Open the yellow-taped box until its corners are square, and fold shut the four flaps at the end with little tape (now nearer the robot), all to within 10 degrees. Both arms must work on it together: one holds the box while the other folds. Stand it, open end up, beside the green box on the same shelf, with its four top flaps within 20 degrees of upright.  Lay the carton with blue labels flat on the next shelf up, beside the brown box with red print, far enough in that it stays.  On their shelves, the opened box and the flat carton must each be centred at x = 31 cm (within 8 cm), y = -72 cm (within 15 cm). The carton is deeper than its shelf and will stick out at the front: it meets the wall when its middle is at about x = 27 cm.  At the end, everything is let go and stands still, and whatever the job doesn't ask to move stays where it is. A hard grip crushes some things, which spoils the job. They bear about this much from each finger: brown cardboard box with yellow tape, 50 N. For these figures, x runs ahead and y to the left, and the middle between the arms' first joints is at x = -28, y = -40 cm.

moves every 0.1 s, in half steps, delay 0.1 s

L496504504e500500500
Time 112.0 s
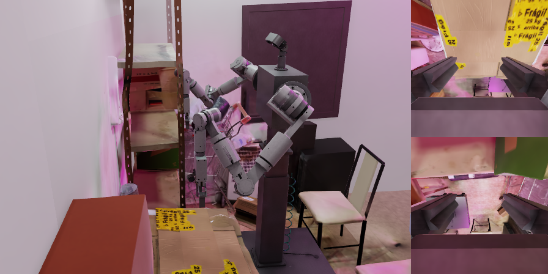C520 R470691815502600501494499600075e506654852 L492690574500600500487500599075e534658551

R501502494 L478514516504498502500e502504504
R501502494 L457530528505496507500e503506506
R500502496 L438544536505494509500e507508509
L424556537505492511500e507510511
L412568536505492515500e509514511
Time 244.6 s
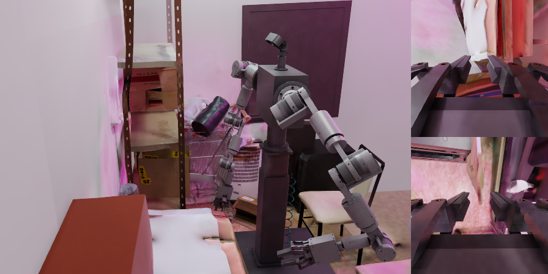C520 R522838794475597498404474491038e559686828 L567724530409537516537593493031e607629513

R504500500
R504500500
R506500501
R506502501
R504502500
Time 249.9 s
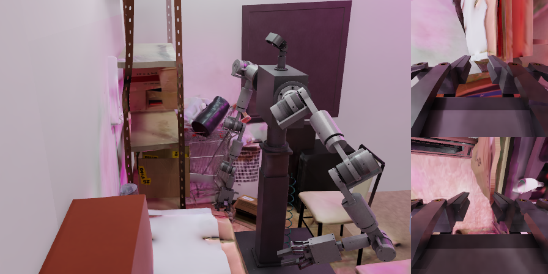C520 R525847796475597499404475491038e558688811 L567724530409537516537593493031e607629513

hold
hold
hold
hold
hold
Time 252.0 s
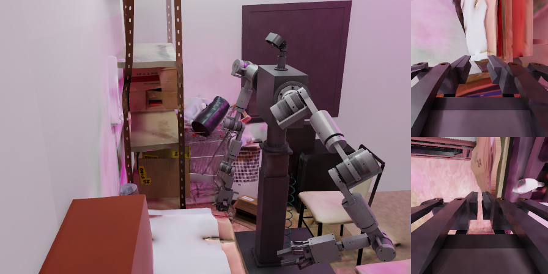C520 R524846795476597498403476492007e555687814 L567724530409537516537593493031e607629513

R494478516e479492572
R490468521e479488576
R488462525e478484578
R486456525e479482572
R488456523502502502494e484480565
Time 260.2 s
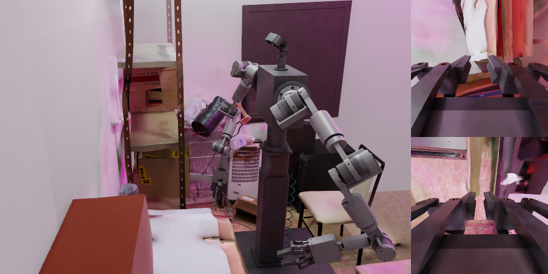C520 R517813802482598500402482491014e552676855 L567724530409537516537593493031e607629513

R511520489498502504509e524512482
R513522487500500502507
R513522487
R511522487500500502500
R509516489
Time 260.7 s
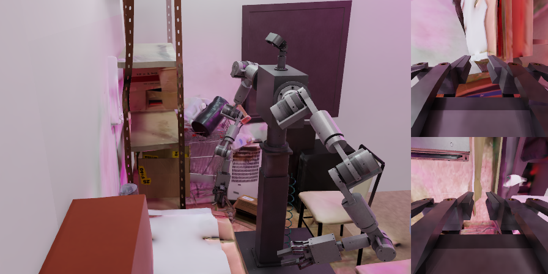C520 R521819799480598500402480492022e556679850 L567724530409537516537593493031e607629513

R511516489500500502509
R511522489500502502509
R513522487500500502507
R511518489
R509516489500500502500
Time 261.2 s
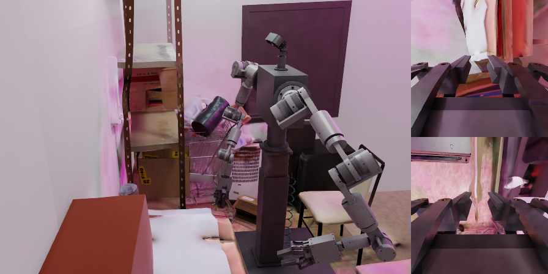C520 R523824797478598500403478493030e559681844 L567724530409537516537593493031e607629513

R509516491
R507512491
R507512493500500502509
R505512492500502502509
R505510492500500502507
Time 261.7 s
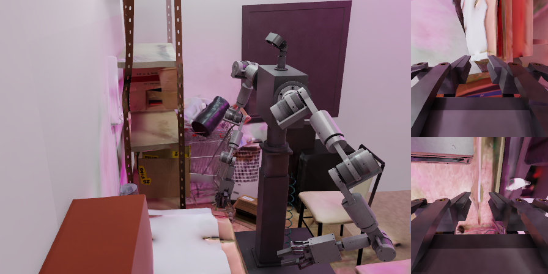C520 R526828795477597500403477493035e561683840 L567724530409537516537593493031e607629513

R505508494
R505508494
R504508496
R505508494
R503506494
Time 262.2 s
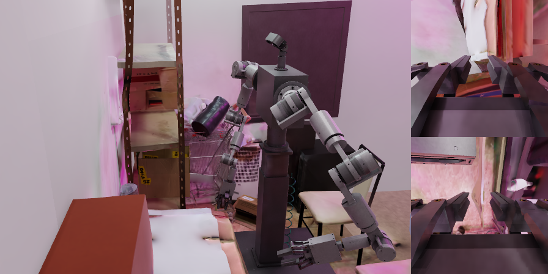C520 R527831794476597500403476493038e562684837 L567724530409537516537593493031e607629513

R502504496498502502500
R502504498
R502506496
R502504496
R502504496
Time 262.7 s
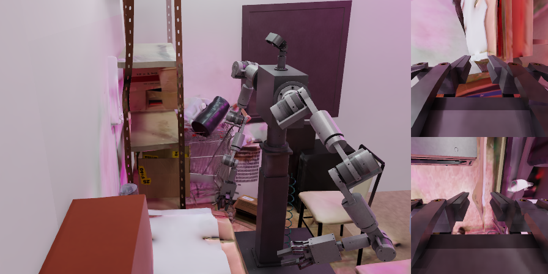C520 R528832793475597499403475494038e563684835 L567724530409537516537593493031e607629513

R502504498
R502504498
R502504498
R502504496
R502502498
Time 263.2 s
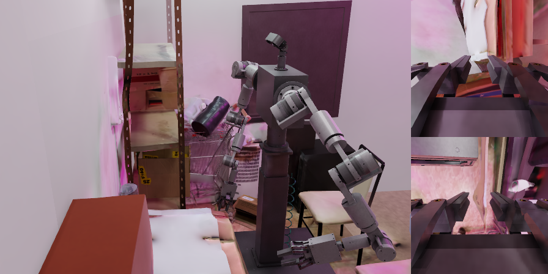C520 R529833792475597499403476494038e563685834 L567724530409537516537593493031e607629513

R502502498
R502504496
R500504496
R500502498
Re511502495
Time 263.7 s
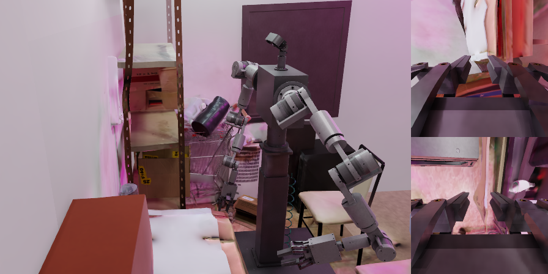C520 R529834792475597499403475494038e563685832 L567724530409537516537593493031e607629513

Re511500495
hold
hold
hold
hold
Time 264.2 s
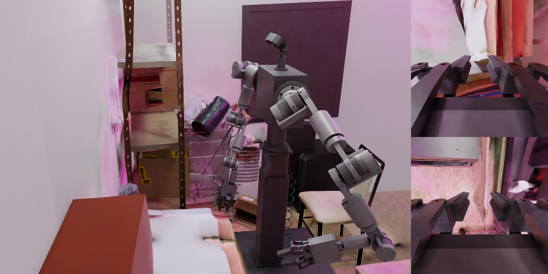C520 R529834792475597499403475494038e564685832 L567724530409537516537593493031e607629513

hold
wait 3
R500502500
R500504500
R498506500
R498506500
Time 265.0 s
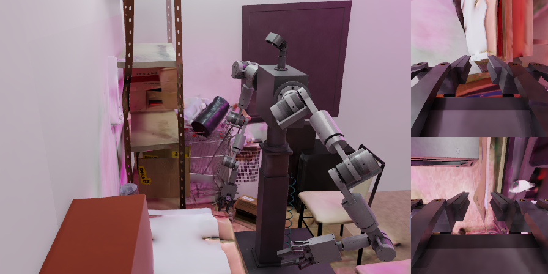C520 R529835792475597499403475494038e564685831 L567724530409537516537593493031e607629513

R498504500
R500504500
R500504500
R498504500
R498506500
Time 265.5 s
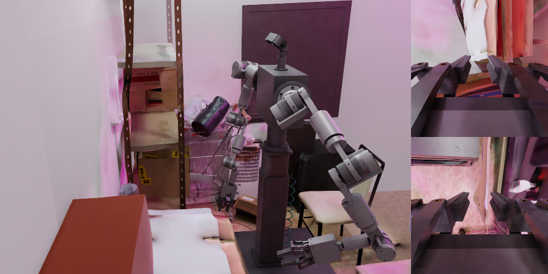C520 R529836792475597499403475494038e564686830 L567724530409537516537593493031e607629513

R498506498
R498504498
R498504500
R498504500
R500504500
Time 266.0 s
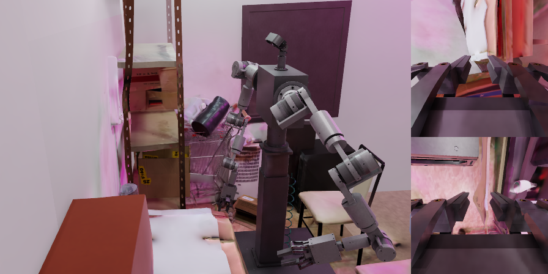C520 R529837792475597499403475494038e563686828 L567724530409537516537593493031e607629513

R498504500
R498504500
R498506500
R500506500
R498504498
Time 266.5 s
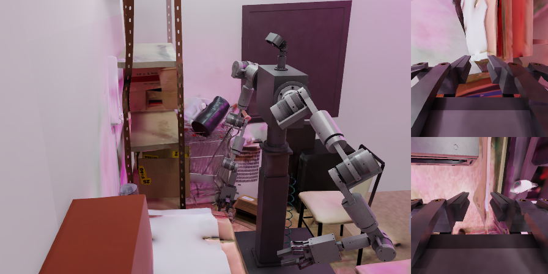C520 R528838792475597499403475494038e563686827 L567724530409537516537593493031e607629513

R498504498
R498504500
R498504500
R498504500
R500504500
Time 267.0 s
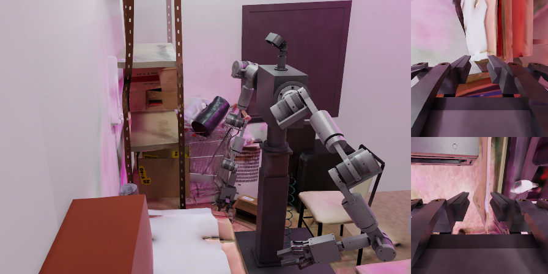C520 R528839792475597499403475494038e562686825 L567724530409537516537593493031e607629513

R500506500
R498506500
R498504498
R498504498
R498504500
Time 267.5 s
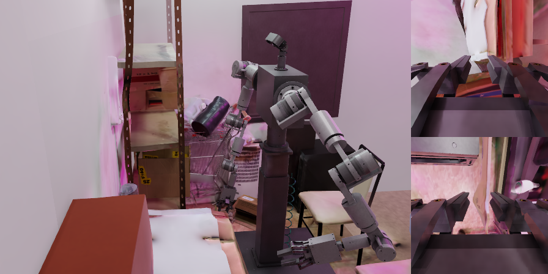C520 R528841792475597499403475494038e562687823 L567724530409537516537593493031e607629513

R498504500
R498504500
R498504500
R500506500
R500506498
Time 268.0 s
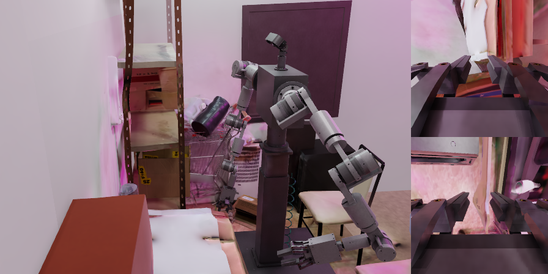C520 R527842792475597499403475494038e561687821 L567724530409537516537593493031e607629513

R498504498
R498504500
R498504500
R498504500
R498504500
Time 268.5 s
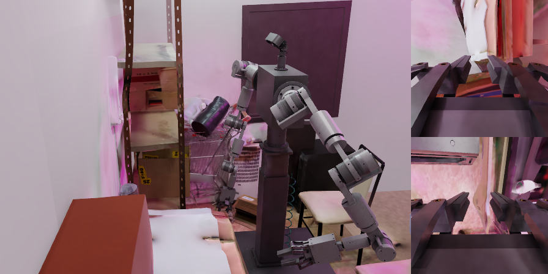C520 R527843792475597499403475494038e560687819 L567724530409537516537593493031e607629513

R498504500
R498504500
R498504500
R498506498
R500506500e504500480
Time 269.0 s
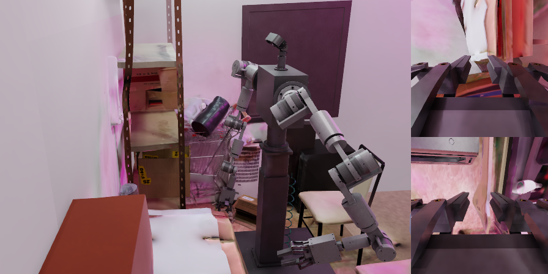C520 R527844792476597499403476494038e560687817 L567724530409537516537593493031e607629513

R500504498
R496504498
R498504500
R498504500
R498504500
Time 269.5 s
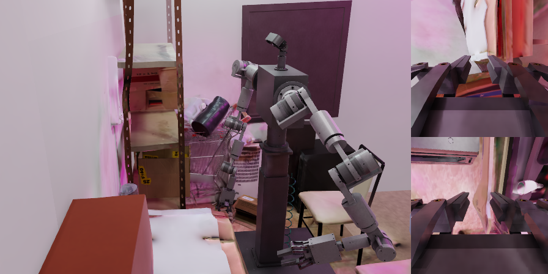C520 R527845792476597499403476494038e560687813 L567724530409537516537593493031e607629513

R498504498
R498504500
R498504500
R498504498
R498504498
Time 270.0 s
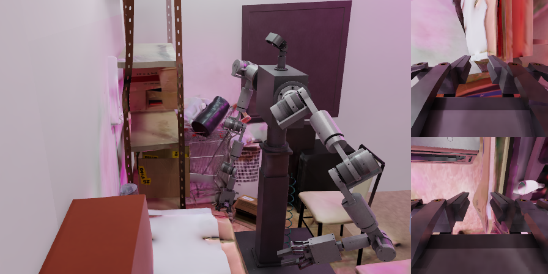C520 R526846792476597499403476494038e559687809 L567724530409537516537593493031e607629513

R498504498
R498504498e497498468
Re498498478
Re500498482
Re500498482
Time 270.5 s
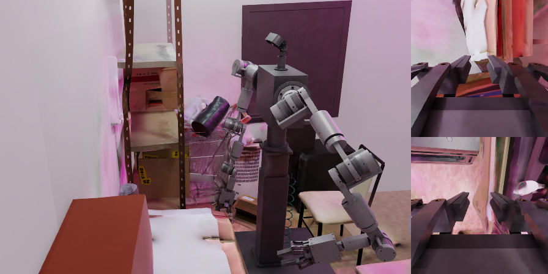C520 R526847792476597499403476494038e558687805 L567724530409537516537593493031e607629513

Re500498482
Re500498482
Re500498482
Re500498482
Re500498484
Re500498484
Re500498484
Re500498484
Re500498484
Re500498484
Re500498484
Re500498484
Re500498484
Re500498484
Re500498484
Re500498484
Re500498484
Re500498484
Re500498484
Re500498484
Re500498484
Re500498484
R500500500500500500461
R500500500500500500461
R500500500500500500474
R500500500500500500494
R500500500500500500494
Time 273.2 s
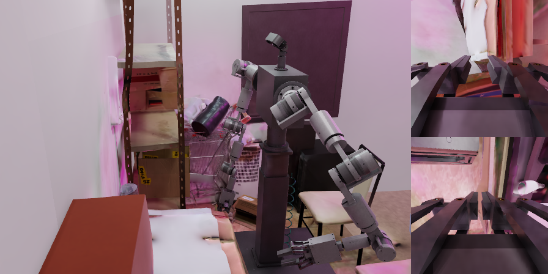C520 R526847791475597499403475494006e558687805 L567724530409537516537593493031e607629513

R500500500500500500494
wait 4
Re499500506
R498498502500502498494e500502522
R496494504e500502540
R497488510498506498494e503500557
R499482514500506498494e505498569
R498476520502508498494e503496571
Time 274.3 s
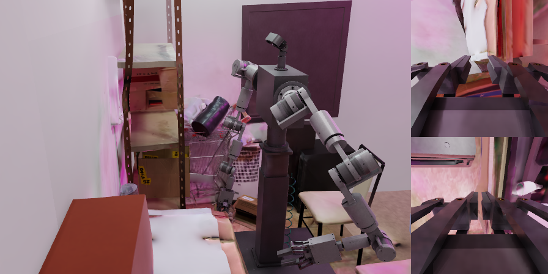C520 R525845791476597499403476497006e558687814 L567724530409537516537593493031e607629513

R500470520502506500494e505494571
R504468520e506492565
R506474519500504500494e505492553
R507484513e503494530
R510494503e501498512
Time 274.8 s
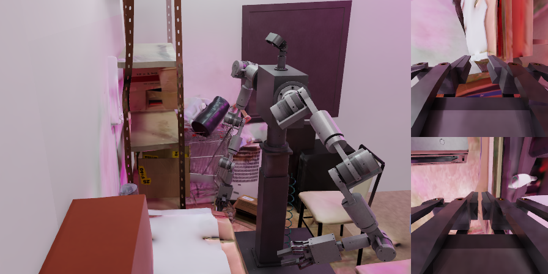C520 R523837795476597501403476500006e559686829 L567724530409537516537593493031e607629513

R510500499
R510502499
R510502499
R512500499
R512500499
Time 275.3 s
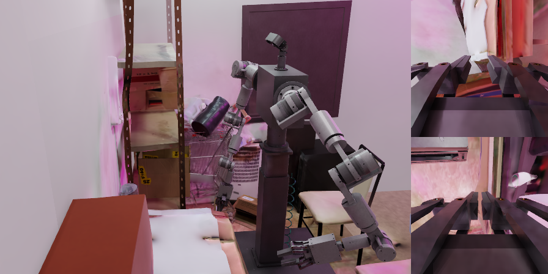C520 R523837796476597501403476501006e559686830 L567724530409537516537593493031e607629513

R506502499
hold
hold
R505500507500504498494
R507502511501508494494
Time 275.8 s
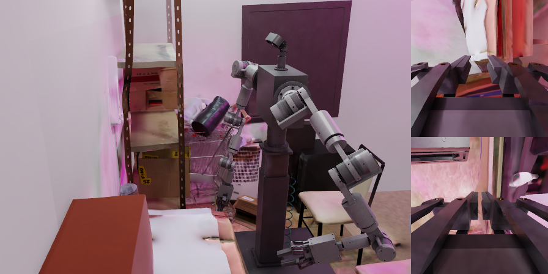C520 R524837796476597501403476501006e559686830 L567724530409537516537593493031e607629513

R507504509501508494494
R505504509498508496494
R505502509498508496494
R505502509500508496494
R505502509500506496494
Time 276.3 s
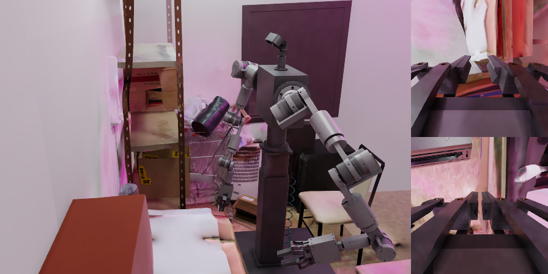C520 R527838798481598502402481509006e558685831 L567724530409537516537593493031e607629513

R503502506500506496494
R503502506500506496494
R504502504498504496494
R504502504498504498494
R501500506500504498494e508500499
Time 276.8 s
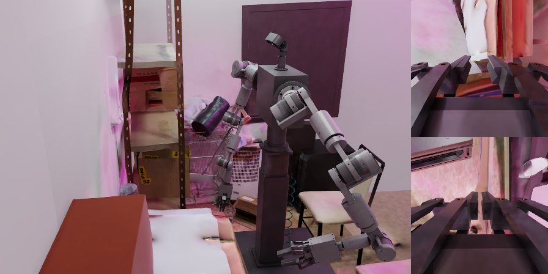C520 R528838800485599503402485514006e557685831 L567724530409537516537593493031e607629513

R501500506500504498494
R504502504
R504502502500502498494
R504502502500504496494
R502502504
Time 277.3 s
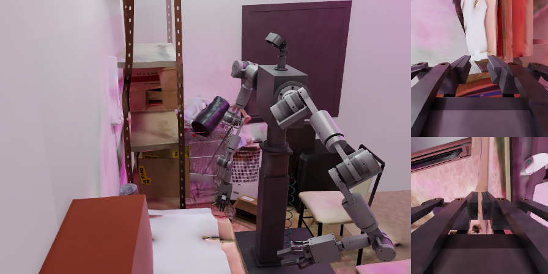C520 R528838801487599503402486517006e558685832 L567724530409537516537593493031e607629513

R502500504500504498494
R504500504
R502502504500502498494
R502502504500504498494
R504502504498504498494
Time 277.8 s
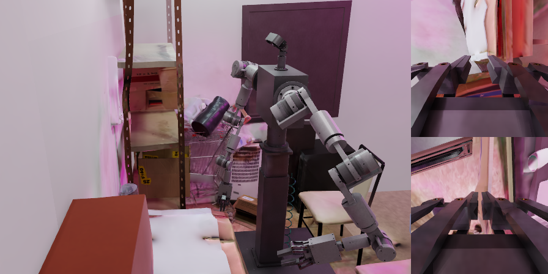C520 R529839802489599503403488520006e557685832 L567724530409537516537593493031e607629513

R502502504
hold
hold
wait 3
R500504500
R500506500
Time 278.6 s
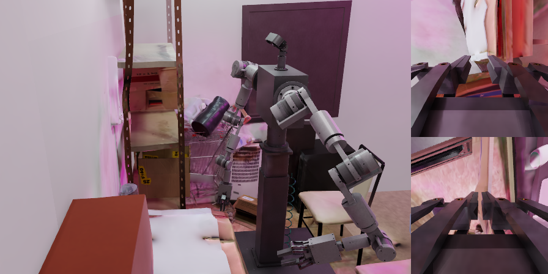C520 R529839803490599503403489522006e557685832 L567724530409537516537593493031e607629513

R500504500
R500504498
R498504498
R500504500
R500504500
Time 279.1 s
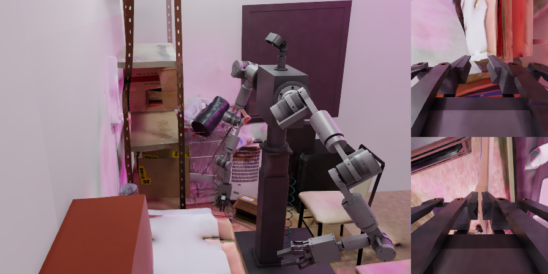C520 R529840803490599503403489522006e556685830 L567724530409537516537593493031e607629513

R500504500
R500504500
R498504498
R500500500
R500500500
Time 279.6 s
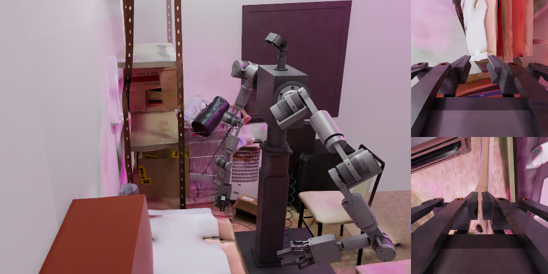C520 R529841803490599503403489522006e556686829 L567724530409537516537593493031e607629513

hold
hold
hold
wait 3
R500500500500500500514
R500500500500500500509
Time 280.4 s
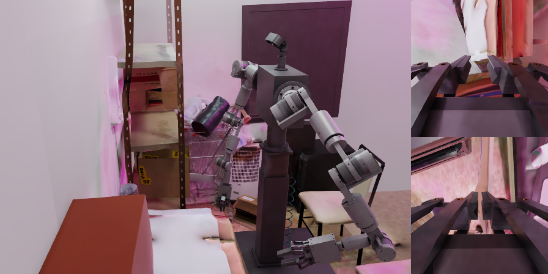C520 R529841803490599503403489522006e556686829 L567724530409537516537593493031e607629513

R500500500500500500508
hold
hold
hold
R500502500
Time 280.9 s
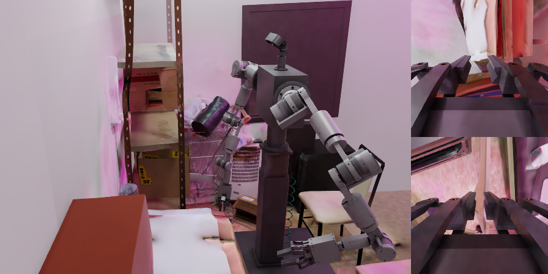C520 R529841803490599503403489522014e556686829 L567724530409537516537593493031e607629513

R500504500
R498504502
R500504500
R500506500
R500506500
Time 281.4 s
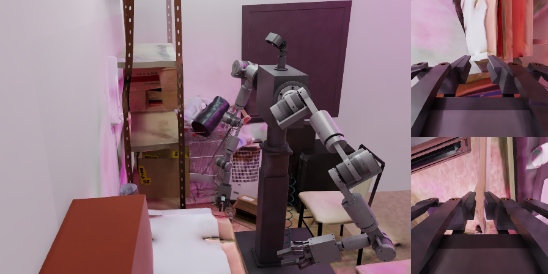C520 R529842804490599503403489522014e556686828 L567724530409537516537593493031e607629513

R500504498
R500504498
R500504498
R500506498
R500506500
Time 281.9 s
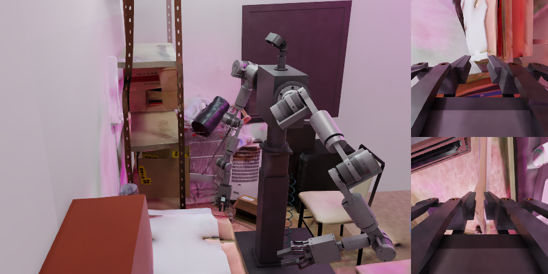C520 R529843804490599503403489522014e555686825 L567724530409537516537593493031e607629513

R498504500
R500504500
R500504498
R500506498
R500506498
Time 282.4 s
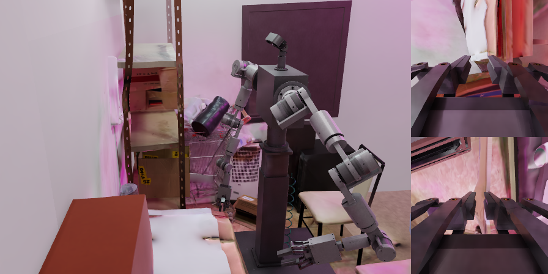C520 R528845804490599503403489522014e555686823 L567724530409537516537593493031e607629513

R500504498
R498504500
R498504500
R500504498
R500506498
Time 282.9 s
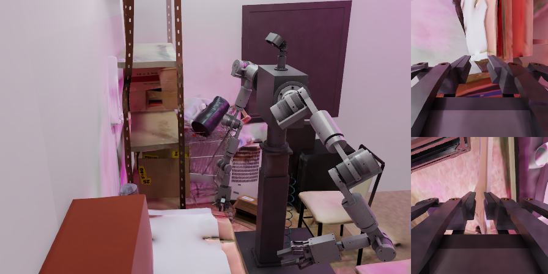C520 R528846804490599503403490522014e555687820 L567724530409537516537593493031e607629513

R500506498
R500504498
R500504498
R500504500
R498504498
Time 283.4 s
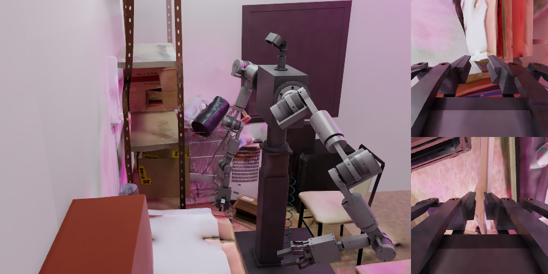C520 R529847803490599503403490521014e555687815 L567724530409537516537593493031e607629513

R498504498e503500464
Re502500474
hold
hold
hold
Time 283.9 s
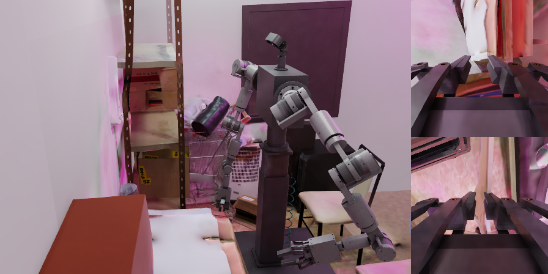C520 R528848803490599503403490522014e555687810 L567724530409537516537593493031e607629513

R502502500502500500485
R502502502502500500485
R498500498500500500494
R500500500500500500494
R500500500500500500494
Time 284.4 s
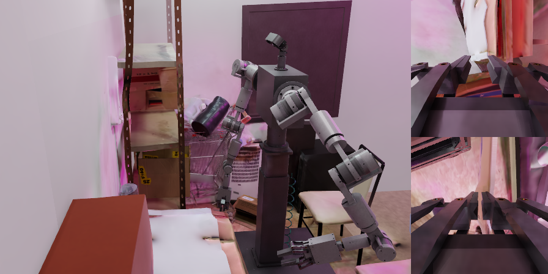C520 R528848803490599503403490522006e555687809 L567724530409537516537593493031e607629513

hold
hold
hold
hold
R500500498e500500502
R499498494498500498494e499500510
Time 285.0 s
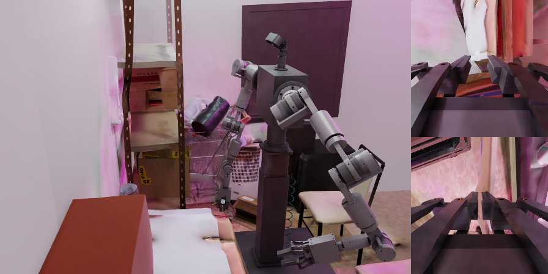C520 R528848803490599503403490522006e555687809 L567724530409537516537593493031e607629513

R497496490e498500522
R497494486496500500494e497500528
R499492488496498498494e501498534
R498490496e501498532
R502488504e502498538
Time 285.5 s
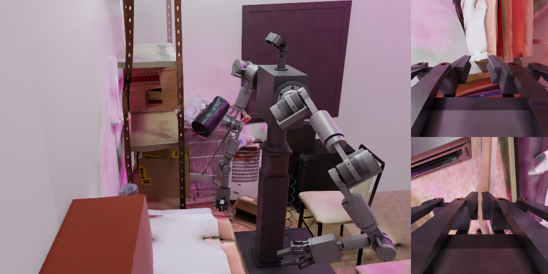C520 R527846799491600500403492522006e554687815 L567724530409537516537593493031e607629513

R503488510502496500494e502496540
R502488516504498500494e498496538
R501488514504500502494e499496532
R501490514504498502494e500496524
R503494510e499498514
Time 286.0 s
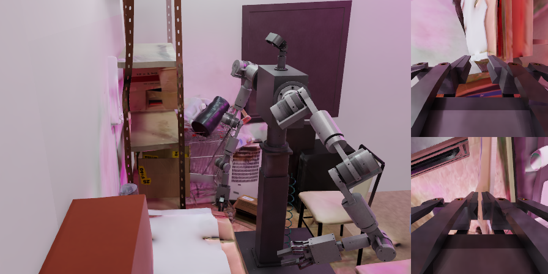C520 R526843801490599502403490522006e554686824 L567724530409537516537593493031e607629513

R504498504e500500504
R504500500
R504502500
R506502501
R506500501
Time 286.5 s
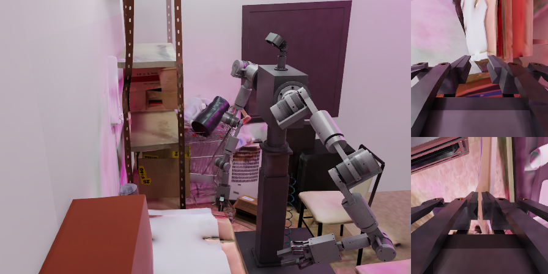C520 R526842803490599503403489521006e554686826 L567724530409537516537593493031e607629513

hold
hold
R496484500
R490468499500496500494
R488462503502494500494
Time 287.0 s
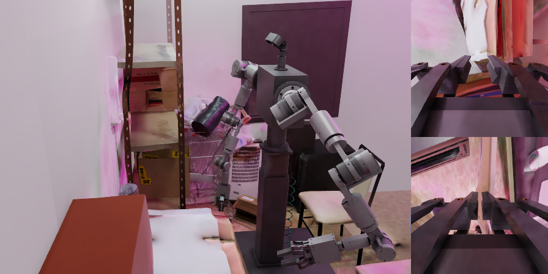C520 R526840801490599503403490521006e554685829 L567724530409537516537593493031e607629513

R488462503500496500494
R486456499500494500494
R484450494500492498494
R481446492500492498494
R481444490500494498494
